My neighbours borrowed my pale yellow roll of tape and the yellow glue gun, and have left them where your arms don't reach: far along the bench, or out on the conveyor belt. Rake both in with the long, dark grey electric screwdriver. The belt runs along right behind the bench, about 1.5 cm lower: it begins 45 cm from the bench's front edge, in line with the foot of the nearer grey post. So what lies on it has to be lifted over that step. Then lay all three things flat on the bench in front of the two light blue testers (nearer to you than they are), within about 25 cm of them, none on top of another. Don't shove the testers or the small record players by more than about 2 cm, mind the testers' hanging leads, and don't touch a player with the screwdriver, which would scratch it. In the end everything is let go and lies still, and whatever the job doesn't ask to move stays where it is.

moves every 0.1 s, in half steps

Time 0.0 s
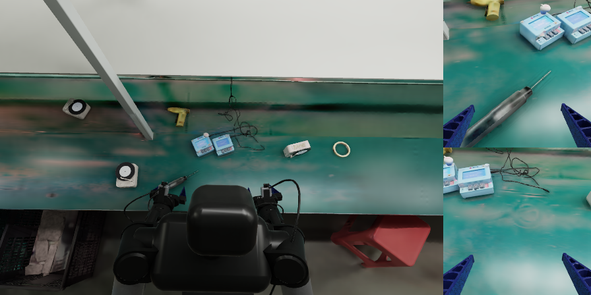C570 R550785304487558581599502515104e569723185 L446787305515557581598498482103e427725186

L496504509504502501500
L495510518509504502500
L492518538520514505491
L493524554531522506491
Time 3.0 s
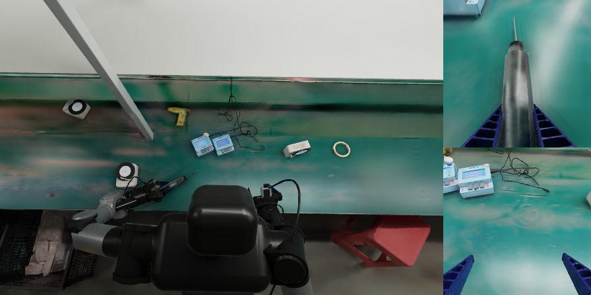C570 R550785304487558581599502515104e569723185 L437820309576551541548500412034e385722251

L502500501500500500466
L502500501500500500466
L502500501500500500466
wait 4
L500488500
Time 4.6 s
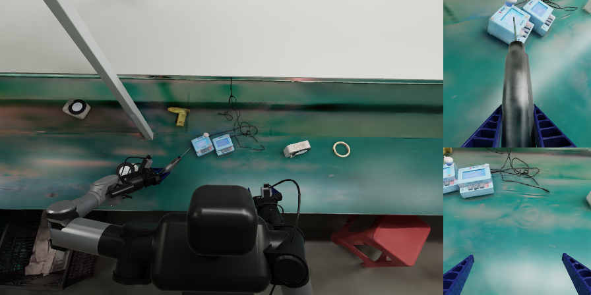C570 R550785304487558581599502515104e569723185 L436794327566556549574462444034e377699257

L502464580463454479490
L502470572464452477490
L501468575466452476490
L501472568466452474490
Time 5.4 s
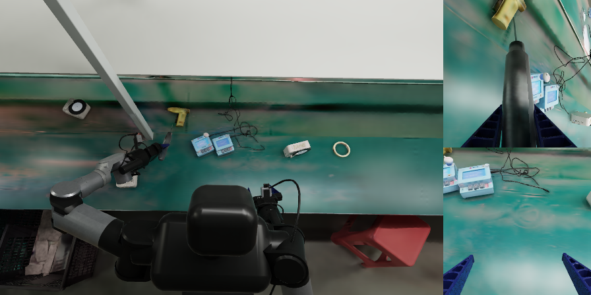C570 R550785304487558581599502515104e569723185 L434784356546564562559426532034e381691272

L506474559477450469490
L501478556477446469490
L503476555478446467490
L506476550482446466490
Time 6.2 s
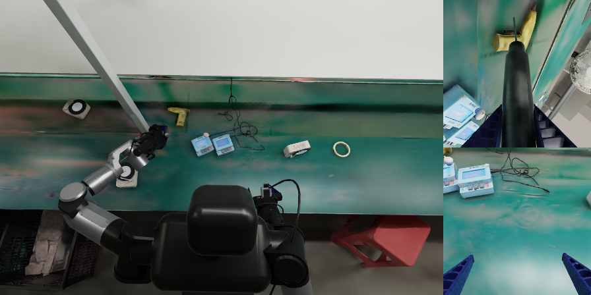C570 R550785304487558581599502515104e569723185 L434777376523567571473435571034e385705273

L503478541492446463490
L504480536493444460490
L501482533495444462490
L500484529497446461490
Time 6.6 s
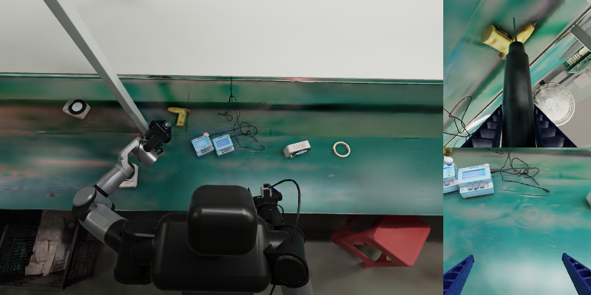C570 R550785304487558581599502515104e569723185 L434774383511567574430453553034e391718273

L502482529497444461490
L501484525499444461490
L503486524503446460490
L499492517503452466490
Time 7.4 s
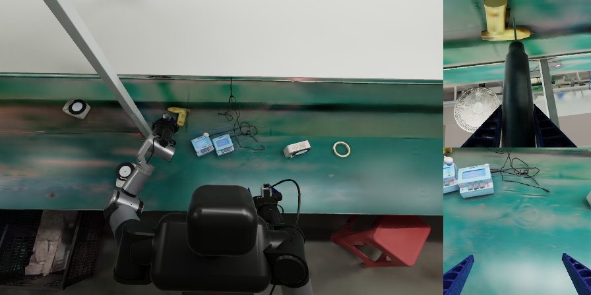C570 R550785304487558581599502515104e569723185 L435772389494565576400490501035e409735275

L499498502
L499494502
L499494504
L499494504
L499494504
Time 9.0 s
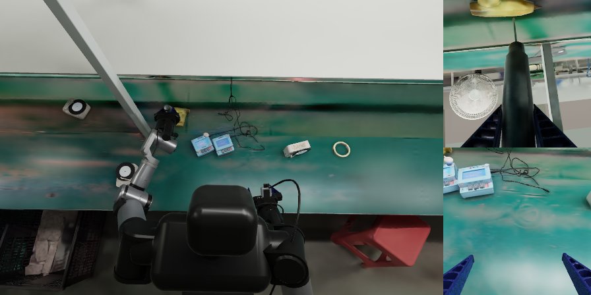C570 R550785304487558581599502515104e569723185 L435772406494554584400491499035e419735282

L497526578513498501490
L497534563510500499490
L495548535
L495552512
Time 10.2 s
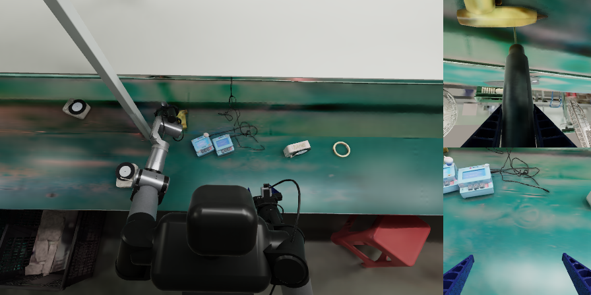C570 R550785304487558581599502515104e569723185 L427783411478570568406503467035e435726296

L483502478490474486490
L489504484493484491490
L495506489496492495490
L500506494
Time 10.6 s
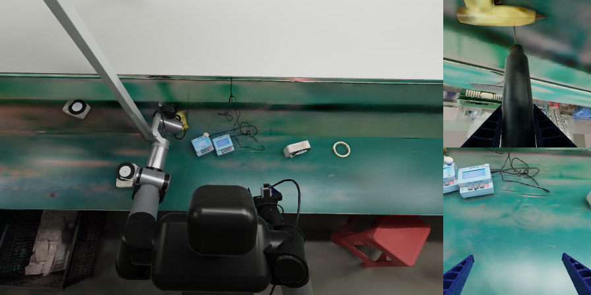C570 R550785304487558581599502515104e569723185 L425782409476573563410507457035e436724297

L501506496
L501506496
L501506496
L501506496
L501506496
L501506496
L501506496
L501506498
L501504498
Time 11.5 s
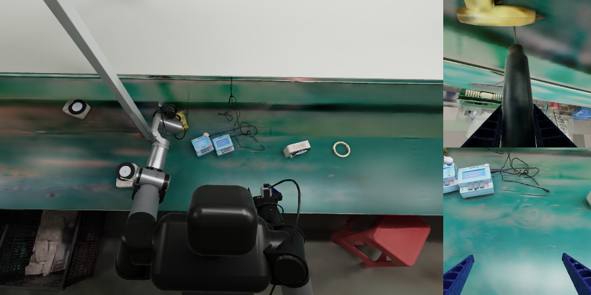C570 R550785304487558581599502515104e569723185 L425782409476573563410507457035e436724297

L501504498
L501504498
L501504498
L501504498
L501504498
L501504498
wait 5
L498502492496498499490
L494502487491496498490
L488504474484492496490
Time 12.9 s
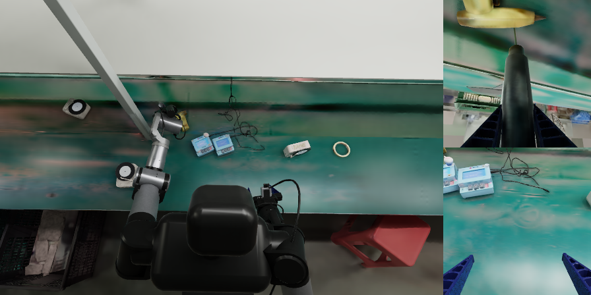C570 R550785304487558581599502515104e569723185 L425783406476577559411507455035e436724297

L481502468482490497490
L481498476487492498490
L486486494493494498490
L485488500
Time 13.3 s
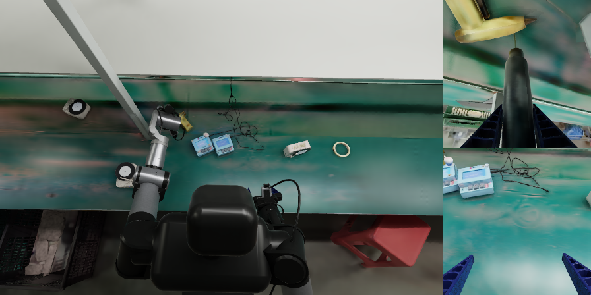C570 R550785304487558581599502515104e569723185 L424785401475583550414504450035e436722298

L487488506
L490488507
L490488507
L490488507
L490488507
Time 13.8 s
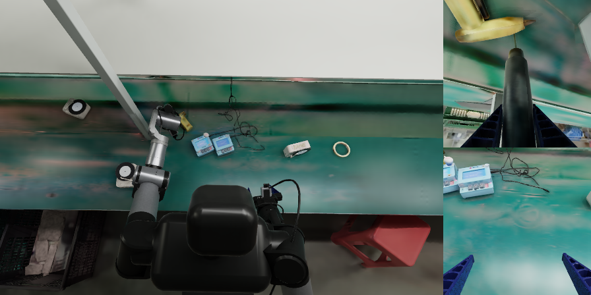C570 R550785304487558581599502515104e569723185 L424785401475583549414504450035e436722298

L490488507
L493490506
L498490507
L500492506
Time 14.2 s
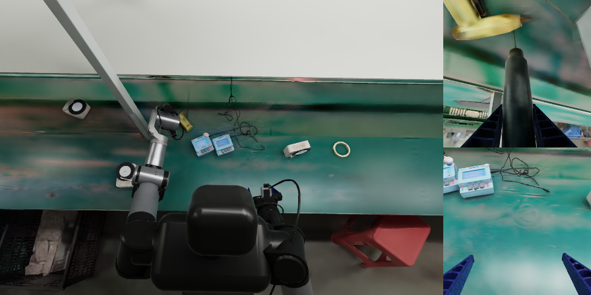C570 R550785304487558581599502515104e569723185 L422784401475583550414504449035e436722299

L499496504
L501496504
hold
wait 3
L505502505504502501490
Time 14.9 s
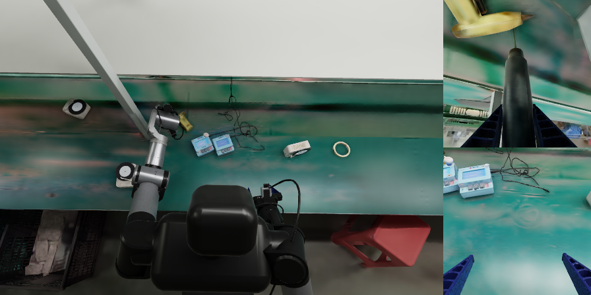C570 R550785304487558581599502515104e569723185 L422783402474582551414504450035e436722299

L512502511508502500490
L520508513512500497490
L525510516513498496490
L518510503505498496490
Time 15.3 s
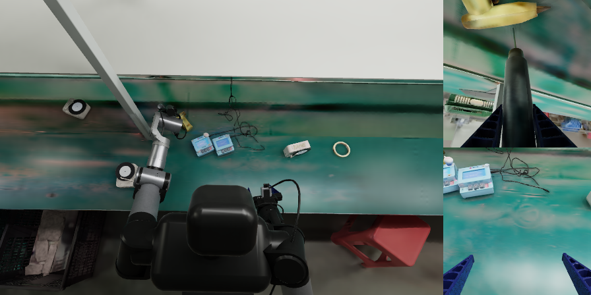C570 R550785304487558581599502515104e569723185 L425784405475578557414510450035e437724297

L509506495
L498502486493498496490
L496500478486498494490
L493496483488498493490
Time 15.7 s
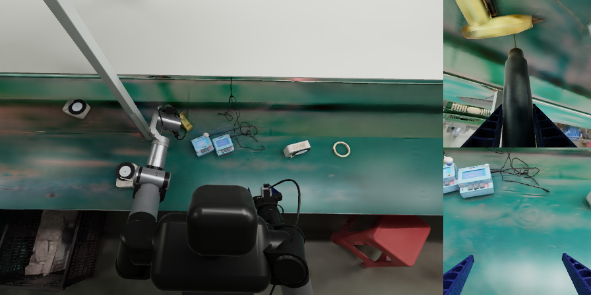C570 R550785304487558581599502515104e569723185 L425785402477583552415509448035e437723298

L499494490491498492490
L503498489493500490490
L508498491494500487490
L509498495497500488490
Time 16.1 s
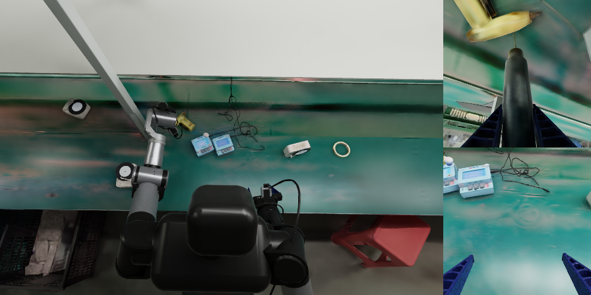C570 R550785304487558581599502515104e569723185 L425784400483586548416512447035e435721299

L510498497498500492490
L508498498
L506498498
L506500500
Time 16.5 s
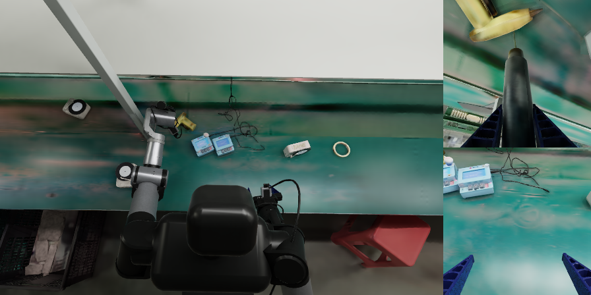C570 R550785304487558581599502515104e569723185 L426783400485587547416514447035e435721299

L504502499
L504502499
L504502499
L504502499
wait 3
L500504506503498497490
L498506515509494495490
L493510512509492495490
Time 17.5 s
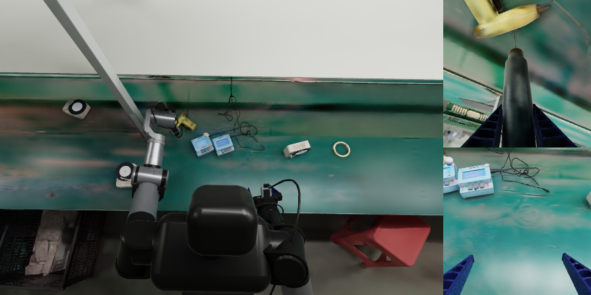C570 R550785304487558581599502515104e569723185 L427784402486585550418519446035e435722299

L490512509509492495490
L489510497502492493490
L490506486493494491490
L489498484491496492490
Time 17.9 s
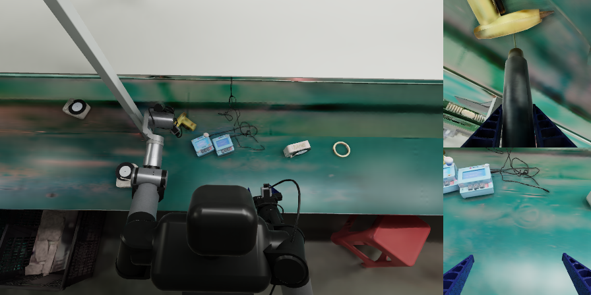C570 R550785304487558581599502515104e569723185 L426786401489586549422523442035e435722298

L487498483491496492490
L494496485493498491490
L497496488494498493490
L498498492495498495490
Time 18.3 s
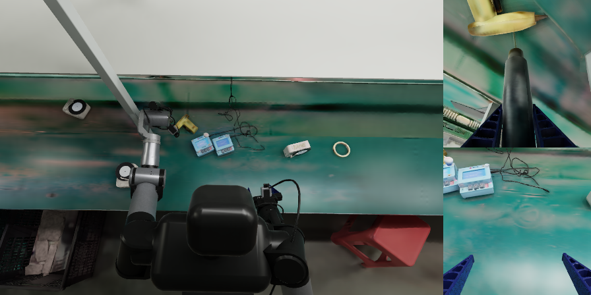C570 R550785304487558581599502515104e569723185 L425785398493589545424525440035e433721298

L496498495496500495490
L496500495
L498502494
L499502496
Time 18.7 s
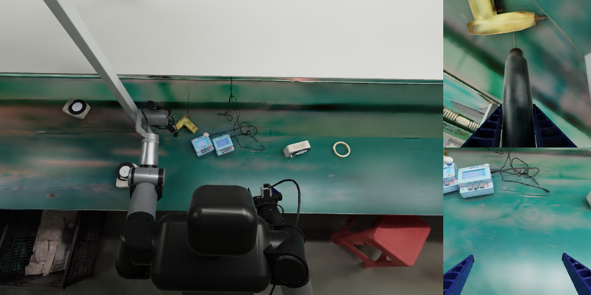C570 R550785304487558581599502515104e569723185 L425785398495589545425526440035e432721298

L499504496
L499504496
L499504496
L499504496
L499504496
L499502496
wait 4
L502504499
L502506499501500498490
L502510501502500493490
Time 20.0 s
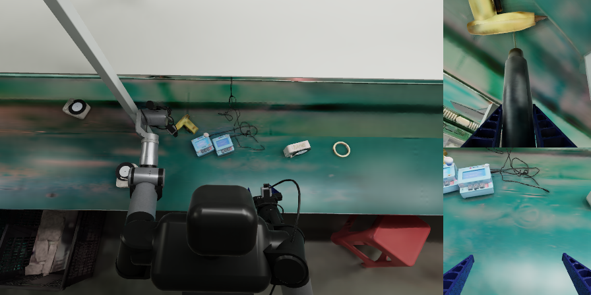C570 R550785304487558581599502515104e569723185 L425785398495589545425526440035e432721298

L505514503503502489490
L507510502503502489490
L506504500504502493490
L506498500
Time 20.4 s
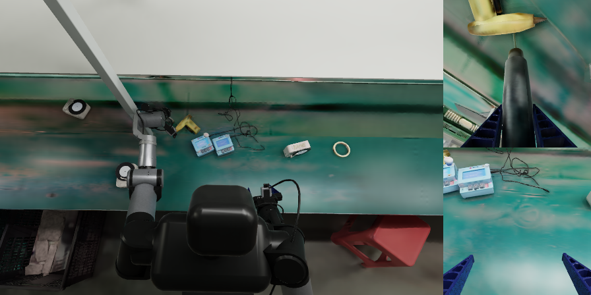C570 R550785304487558581599502515104e569723185 L425787397502589546426532441035e431722297

L511496501501502496490
L511496503
L509498502
L507498502
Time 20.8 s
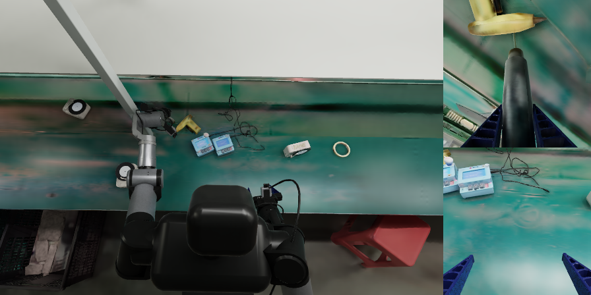C570 R550785304487558581599502515104e569723185 L426787398503589546426533442035e431722297

L507498502
L504498501
L504498501
L504500501
L495498505
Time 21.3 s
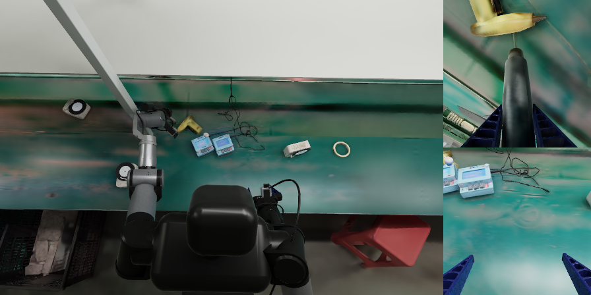C570 R550785304487558581599502515104e569723185 L428788397505589545426534442035e431722297

L493496504
L495496504
L495496504
L496498501
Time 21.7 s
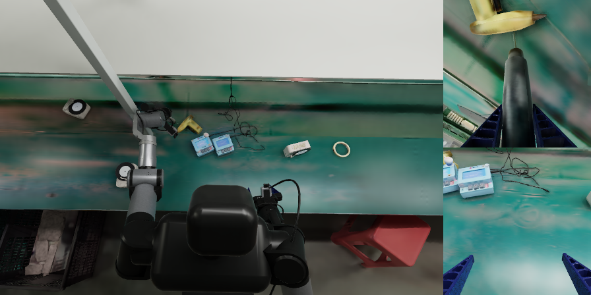C570 R550785304487558581599502515104e569723185 L427787397504589546426534442035e431722297

hold
hold
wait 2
L501500498498502501490
L503500497
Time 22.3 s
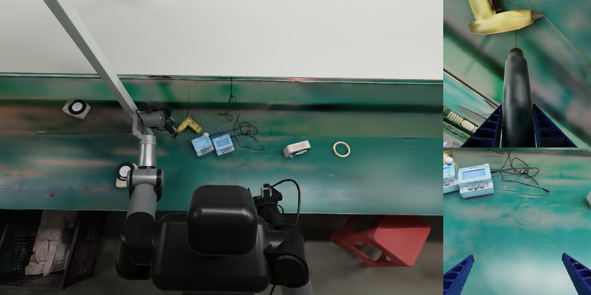C570 R550785304487558581599502515104e569723185 L427787397504589546425533442035e431722297

L505498495498502499490
L506498492497504497490
L505494495498502494490
L505494496498502492490
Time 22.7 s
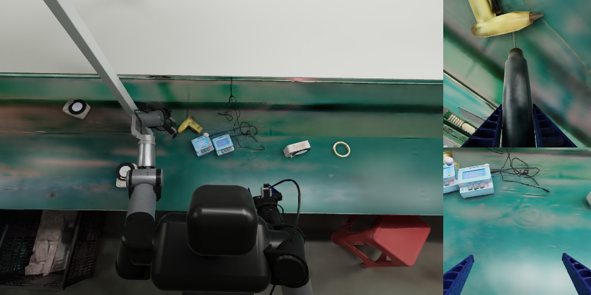C570 R550785304487558581599502515104e569723185 L428786396507589544425534443035e430722297

L506492498500502492490
L506492498500500492490
L506496498
hold
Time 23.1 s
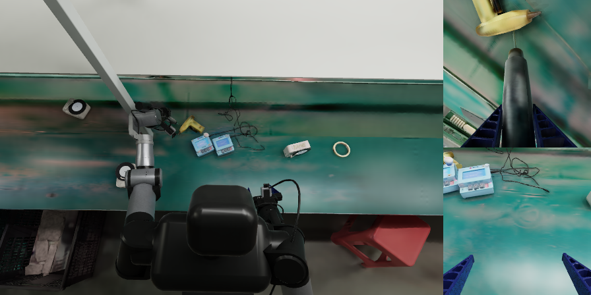C570 R550785304487558581599502515104e569723185 L428785396510589544427537443035e430722297

hold
hold
hold
L505498496499504502490
L507496494495506505490
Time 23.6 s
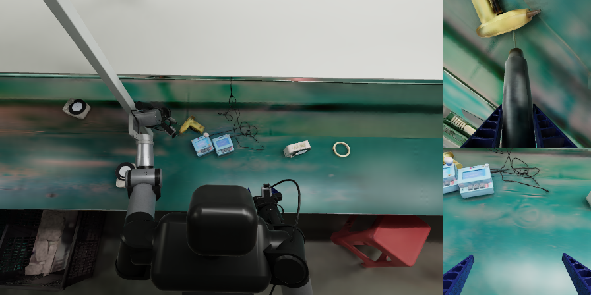C570 R550785304487558581599502515104e569723185 L428785395510590543425536444035e430722298

L508492491494508508490
L509488489492512509490
L509486487491512507490
L508482485491510505490
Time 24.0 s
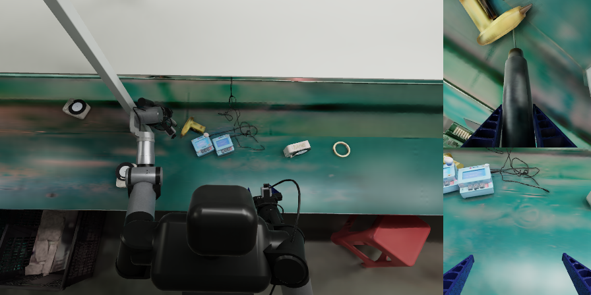C570 R550785304487558581599502515104e569723185 L430783393509593537420529448035e430720299

L510484483491512505490
L512482484491512505490
L510488485491510505490
L510490485493508504490
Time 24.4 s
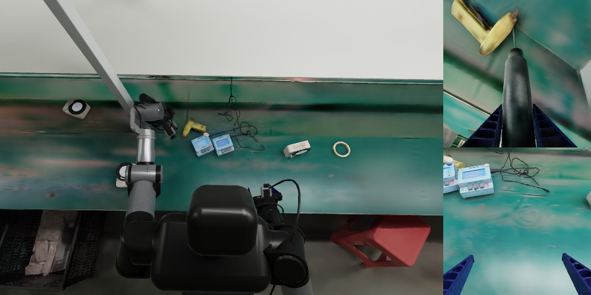C570 R550785304487558581599502515104e569723185 L432780390509595531416524452035e431718300

L506496486493506506490
L508498491495506505490
L507500496
hold
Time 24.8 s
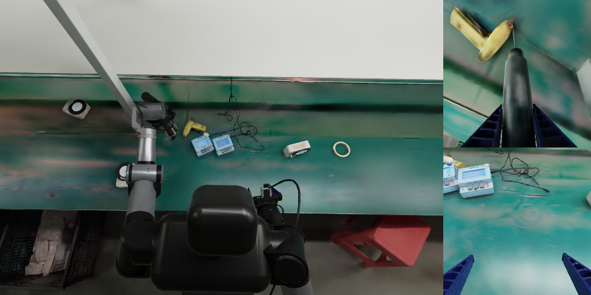C570 R550785304487558581599502515104e569723185 L434780387508596527413520454035e432717301

hold
hold
L504492499500502506490
L506482498501504510490
R507500509500502506500 L516458499503510518490
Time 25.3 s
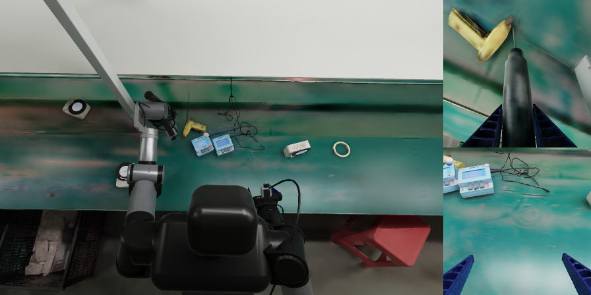C570 R550785304486557581599503514104e570723186 L434777387503596527411515456035e433718301

R513500517498504513500 L520444496501514525490
R529498537494510524500 L533446493507530525490
R541496555493514535500 L537450490513542523490
R547488572492518544491 L542470480516552520490
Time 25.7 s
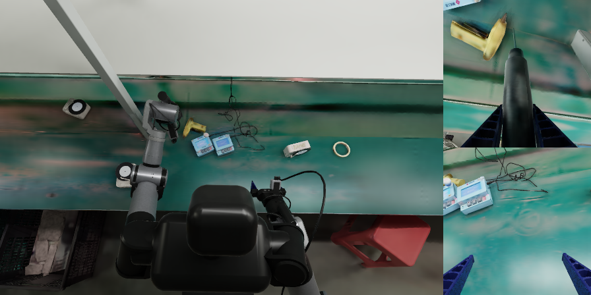C570 R556784312480557579596527505102e581727195 L441766385493594533402500481035e434721298

R545486579486520554491 L550480478517558516490
R533480578482520555490 L558488471516560514490e460538463
R523478573477520552494 L562486470516560514490e457530465
R502472564476518553492 L563486465517560516490
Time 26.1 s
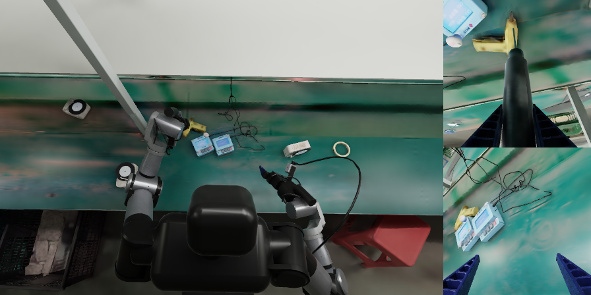C570 R560780327466558574575564484089e595730212 L454763379501589546404489525035e427729291

R492468559473518551494 L572488461518560513490
R469464546466520549491 L576490453518562513490
R453458540464520548494 L578492446516562514490
R429448527463518544491 L581492440516560514490
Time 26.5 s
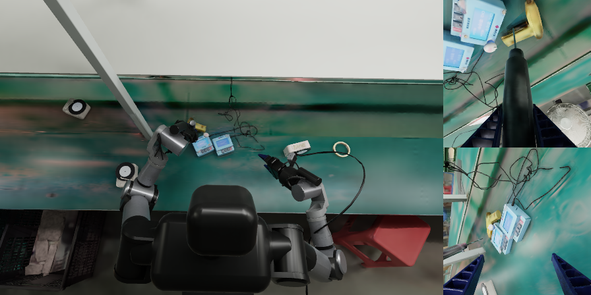C570 R552773335455562564542578454078e598734228 L470761369515583553427474563035e423734284

R413446516458518541493 L581494433516560514490
R390444502458518535491 L582498425516560512490
R384444494461518530494 L581500419516560512490
R379446483465514523492 L577504414516560512490
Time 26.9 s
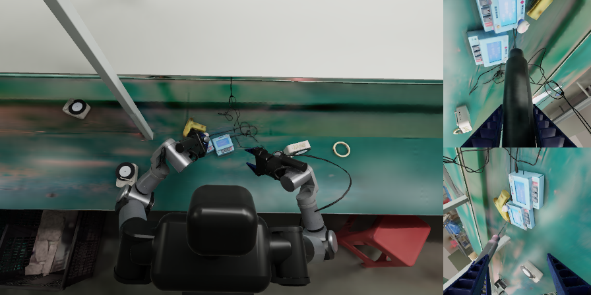C570 R530762335447568551513566426067e594738245 L488761353531579552464459584035e419736280

R384450479468514518495 L574506410516558512490
R400456479476512511495 L559508423513546511490
R417466480483510507500 L548508434510536507490
R444478485489504505500 L530510458505524505490
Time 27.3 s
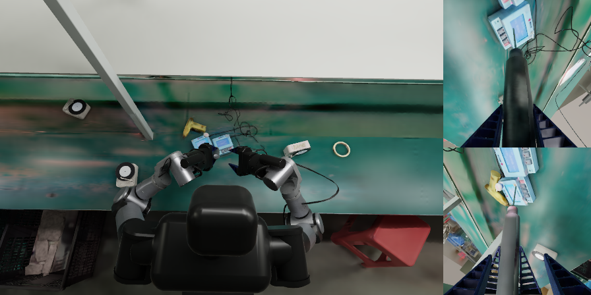C570 R512755331446572543501552414062e586741258 L499762338542578547495450586035e416737277

R464486490493500504500 L518510476503516503490
R484494496 L506506490502506501490
R493498498 L501502496
hold
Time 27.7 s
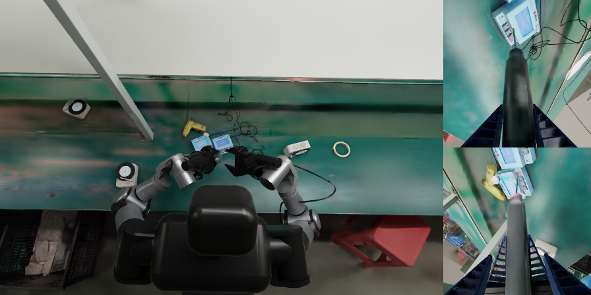C570 R509754330445573542500550413062e584741261 L501763336543578546500449586035e416737276

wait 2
R489496497
R479492498
R461486494
R452484493
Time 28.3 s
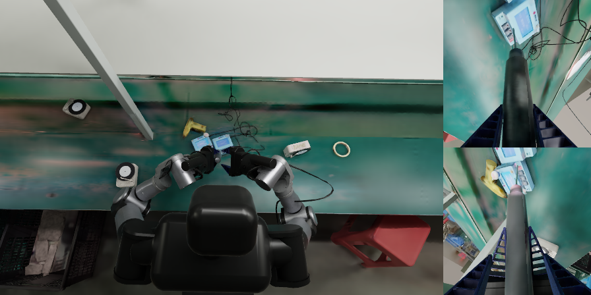C570 R503752330446573542499549413062e581742264 L501763336543577546500449586035e416737276

R456484492
R469488494e494490524
R485494498502500499460e506490515
R496498501501500498460
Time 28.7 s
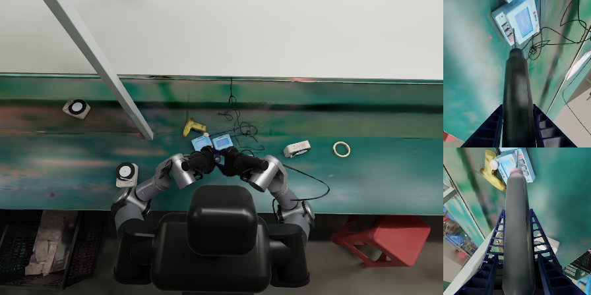C570 R498750329446573542499550413040e578741268 L501763336543577546500449586035e416737276

R500500500500500500460
R500500500500500500468
R500500500500500500468
R500500500500500500468
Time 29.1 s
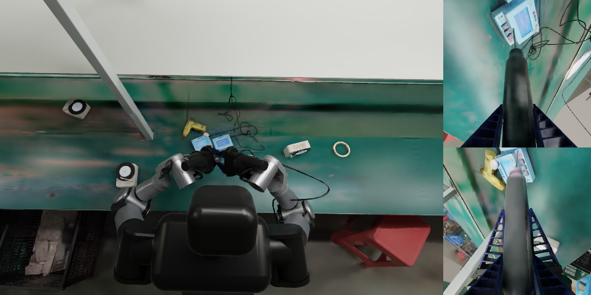C570 R498750329446573542500550413033e578741268 L501763336543577546499449586035e416737276

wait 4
L500502500500500500522
L500502500500500500522
L500502500500500500518
hold
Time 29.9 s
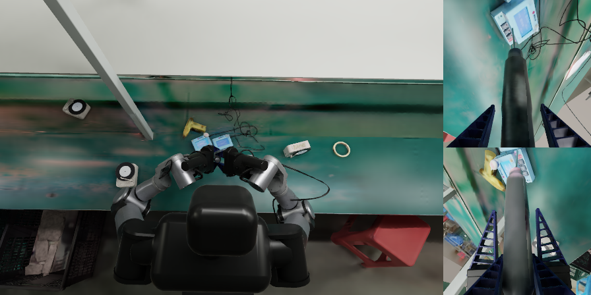C570 R498750328446573542500550413033e578741268 L501763336543577547499449586055e416737276

hold
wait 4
L488504501
L478506504
R505498505498502507490 L449516510501502502500
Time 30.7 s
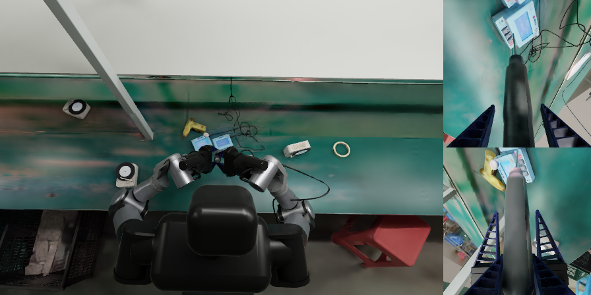C570 R498750328445572542499550413033e579741267 L497764336544577546500448586055e412737274

R509496508497504511490 L428522516503506503500
R529492513490510524490 L424544534511518516500
R543484513483514536490e532508443 L438558547518530526500
R587484515476526540490 L458568551522538533500e488484510
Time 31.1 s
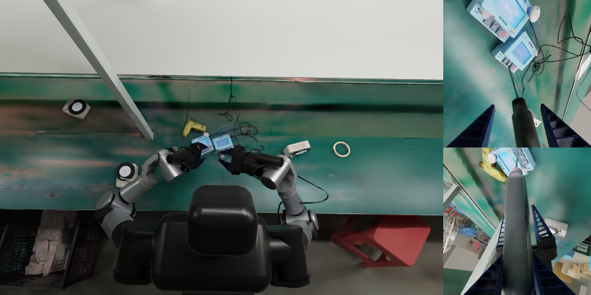C570 R502748330435565540487542410033e582742261 L485772342542578547518442580055e403733271

R615482509470532542490 L474568555527544536500e504488522
R631488508469536532490 L474564555527546538500
R632490504469534523490 L464562556529544542500
R633494500469534517490 L456558558527544544500
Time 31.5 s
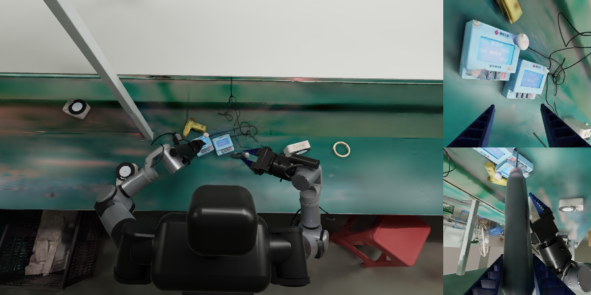C570 R530744331430557543455512411033e591740245 L478787355535579550564441548055e404729277

R634498501472536512490 L451556555525544545500
R631502500474536510490 L440548559525542545500
R631502500475536507490 L433546558525542545500
R634504501476536503490 L426538561526542547500
